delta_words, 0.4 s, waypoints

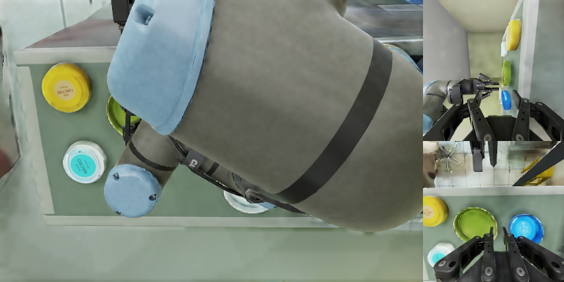R -170 922 -345, 0 100 0, 100 0 5, 23. L -224 916 -197, 4 0 -100, 0 100 0, 74. Camera 852, -9 92 -39, 100 9 0

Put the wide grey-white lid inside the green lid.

R right 115 up 2 near 107 tipaway 0 open 1 L right 0 close 1
